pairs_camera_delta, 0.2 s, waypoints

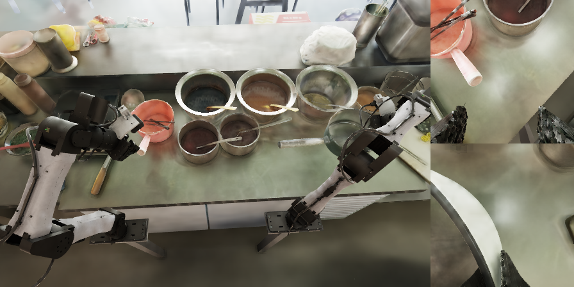R 600 -62 929, 2 12 99, 99 -17 0, 6. L -264 0 755, 30 10 95, 69 66 -29, 56. Camera 959, 0 -50 -87

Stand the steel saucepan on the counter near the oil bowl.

R: position x=+3 y=+33 z=+65 rotation rx=-3.2 ry=-7.4 rz=-0.8 grip=-6 | L: position x=+0 y=+0 z=+0 rotation rx=-0.1 ry=-0.2 rz=-0.1 grip=-1
